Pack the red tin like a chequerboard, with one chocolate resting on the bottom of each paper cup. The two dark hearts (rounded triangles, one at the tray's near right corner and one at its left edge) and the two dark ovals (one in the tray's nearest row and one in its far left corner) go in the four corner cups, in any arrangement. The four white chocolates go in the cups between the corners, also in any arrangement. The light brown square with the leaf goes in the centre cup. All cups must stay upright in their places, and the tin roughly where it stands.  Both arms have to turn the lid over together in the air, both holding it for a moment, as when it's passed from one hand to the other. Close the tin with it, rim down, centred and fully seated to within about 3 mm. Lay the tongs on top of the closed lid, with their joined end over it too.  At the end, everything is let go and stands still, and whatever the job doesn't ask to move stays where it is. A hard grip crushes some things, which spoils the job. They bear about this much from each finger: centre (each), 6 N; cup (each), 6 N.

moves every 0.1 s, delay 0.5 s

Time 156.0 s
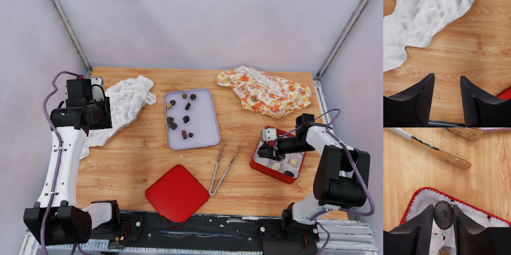C559 R564727355419557516506482598025 L427688367496577563600500507032

R500517496492501501490
R500518495492500501490
R500515496493500500490
R500513496494500500490
R500511497495501500490
R500510497496501500490
R500509497496500500490
R500510496495500500490
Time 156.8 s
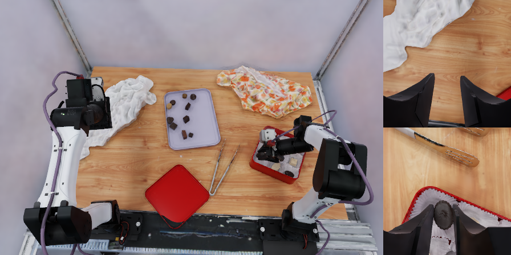C559 R564732353418557511507490599025 L427688367496577563600500507032

R500510495495500500490
R500507496496500500490
R500504497
R500503498
R500502498
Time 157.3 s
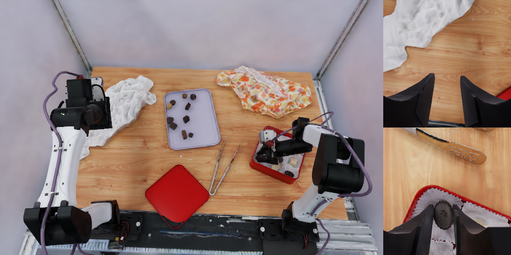C559 R564735353418556508507495600025 L427688367496577563600500507032

R500502498
R500502498
R500502498
R500502498
R500501498
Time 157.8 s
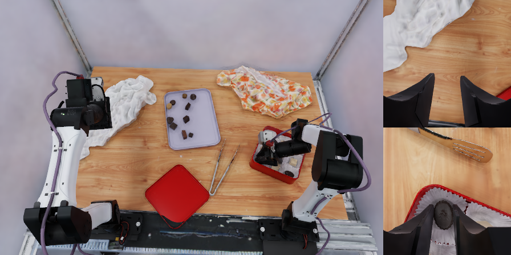C559 R564737352417556507507498600025 L427688367496577563600500507032

R500501498
R501501499
hold
hold
hold
hold
R500501499499500499514
R500501499499500499506
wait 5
R501487504506501499500
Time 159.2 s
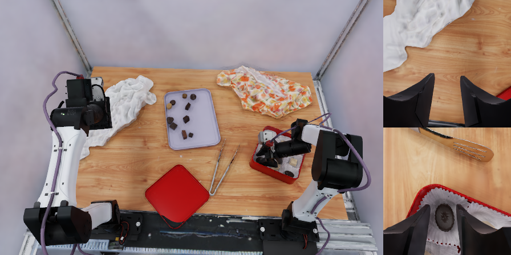C559 R564737352418556507507498600031 L427688367496577563600500507032

R502474508513501498500
R504453511517500498500
R506437513518500497500
R492448515511501498518
R477464517504502499518
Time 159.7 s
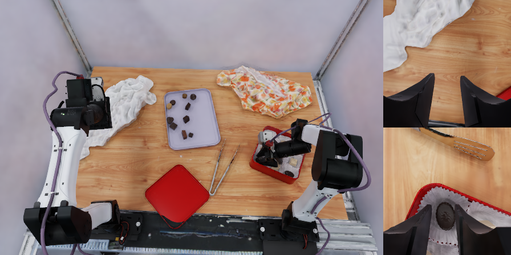C559 R564737352418557506507499600031 L427688367496577563600500507032

R464481515497503500514
R457491519495504500500
R458491527498507500500
R459493532500508500500
R468494530501508500500
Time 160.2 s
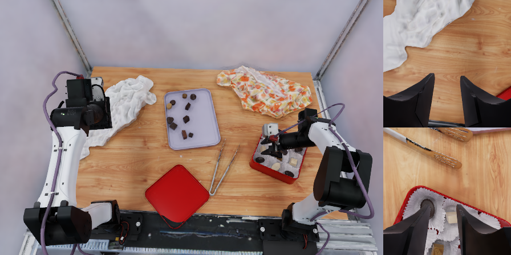C559 R564720358420558518508481598047 L427688367496577563600500507032

R467495531501508501500
R465496532501508501500
R459496534501507501500
R464494530502506501500
R464493531502506501500
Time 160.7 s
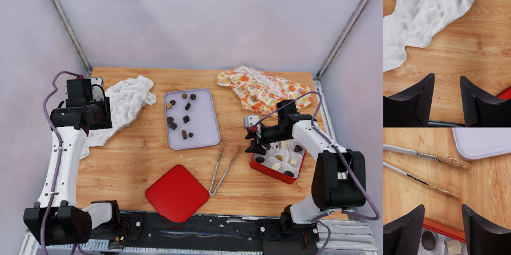C559 R547720361421560513510491599049 L427688367496577563600500507032

R463492531502507501500
R456492534502506501500
R462493529503505501500
R462494528503506501500
R462493529502506501500
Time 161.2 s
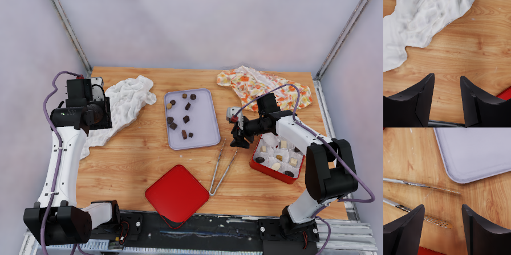C559 R536721368423562514516497599049 L427688367496577563600500507032

R455492532502506502500
R461492528503505502500
R461494526503505502500
R460493526502506502500
R454492531502506502500
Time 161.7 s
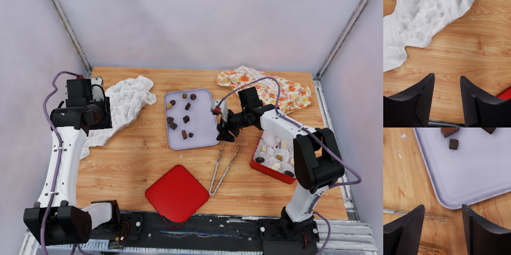C559 R523722376424564515521502598049 L427688367496577563600500507032

R460493526502505503500
R461496523502505502500
R461498523501505502500
R455498527501505502500
R461499521501504502500
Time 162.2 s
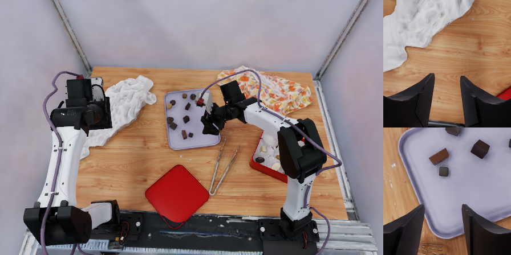C559 R509722384426565517526505596049 L427688367496577563600500507032

R463504518499504501500
R464506517499505500500
R462505520500505501500
R465506517500504501500
R475503509500503501500
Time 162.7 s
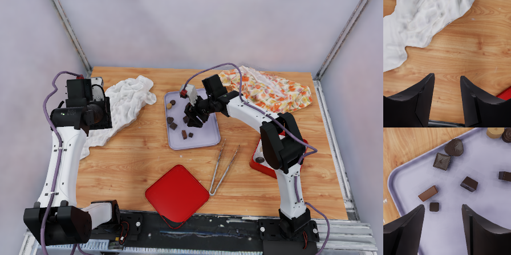C559 R494724393426564519530507595049 L427688367496577563600500507032

R479500509500503501500
R482497509501503501500
R480496511502502502500
R481498509502501501500
R482500506
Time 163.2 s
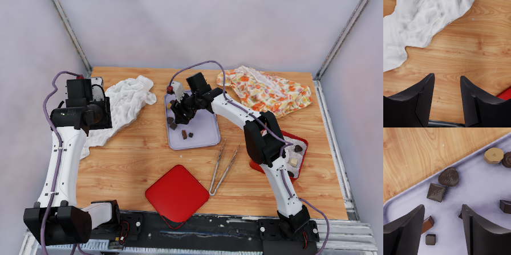C559 R483729398427566519535511593049 L427688367496577563600500507032

R484499505
R485498505502501501500
R484497505503501502500
R485496506503501502500
R487496504503500502500
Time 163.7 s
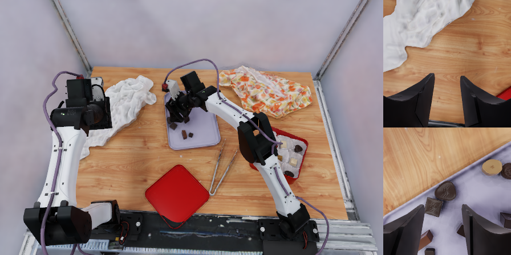C559 R479730401428567520537513592049 L427688367496577563600500507032

R489495504504500502500
R491494503504500502500
R491493503504500502500
R491493503504500502500
R491493503504499502500
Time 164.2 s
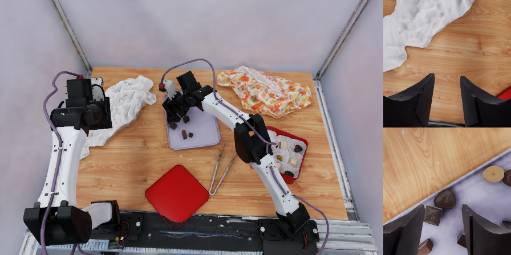C559 R476732402429567519539515591049 L427688367496577563600500507032

R491493503504499502500
R492493504504499502500
R495496504503500502500
R498499504
R500500504
R501502502
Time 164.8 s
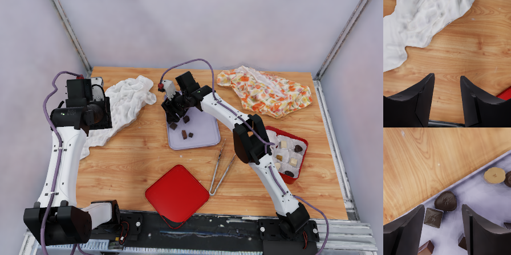C559 R475731402429567520539514591049 L427688367496577563600500507032

R502503500
R502504499
R503504499
R503504499
R502502499
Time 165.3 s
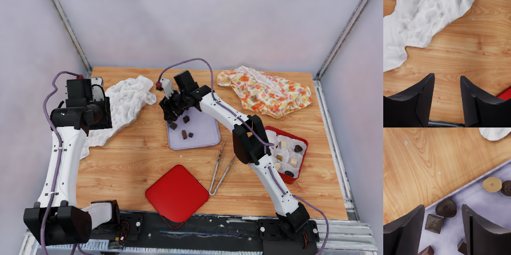C559 R473730403427565522538512592049 L427688367496577563600500507032

R502501499
hold
hold
R501498501
R500497501
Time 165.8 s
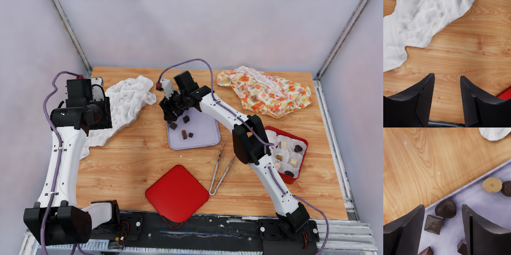C559 R474730403427565522538512592049 L427688367496577563600500507032

R500497501
R500497501
R500497501
R501504500500500499500
R501509500499500499500
R501511499
R501514499498500498500
R501517498498500498500
R501519499497500498500
R502517499498500498500
R502517499497500498500
R501516498498500498500
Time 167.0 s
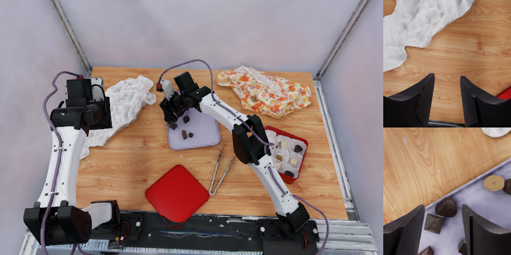C559 R474732403428566521538513592049 L427688367496577563600500507032

R501515499
R501514498
R501512499
R501511499
R501510499
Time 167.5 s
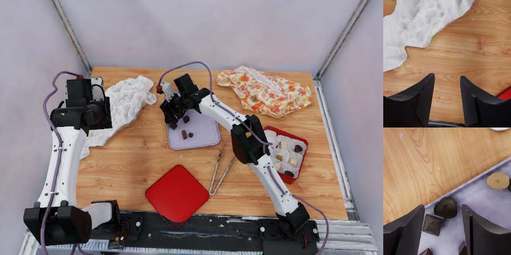C559 R474735402429567520538514591049 L427688367496577563600500507032

R501510500
R501510500
R501510500
R500508499
R500503500
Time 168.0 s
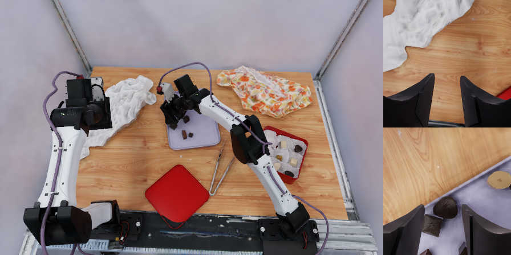C559 R474736402429567520539514591049 L427688367496577563600500507032

hold
hold
hold
hold
hold
hold
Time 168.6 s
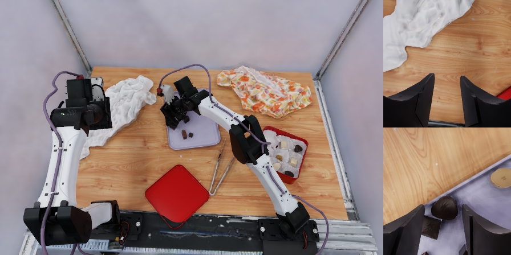C559 R475739402430569519539515591049 L427688367496577563600500507032

hold
R499499500500500500474
R500499500500500500474
R500498500500500500482
R500498500500500500491
R499499500500500500491
R499498500500500500491
R499487501501500501490
R499475502503500503490
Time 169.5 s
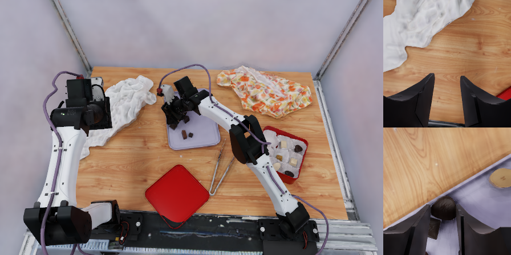C559 R475739402430569519539515591033 L427688367496577563600500507032

R498459503505500504490
R498445503507500506490
R507433501509500506490
R516421501512501507490
R515429499510501506490
R524443500510502505490
R533462501510503502490
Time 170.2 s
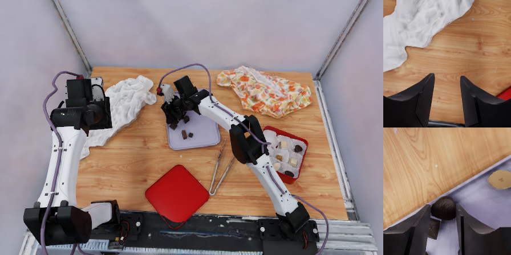C559 R474738402429568520539514591033 L427688367496577563600500507032

R546481495506504498490
R535482498507503499490
R533473501509503500490
R533470500511502501490
R542472496510503500490
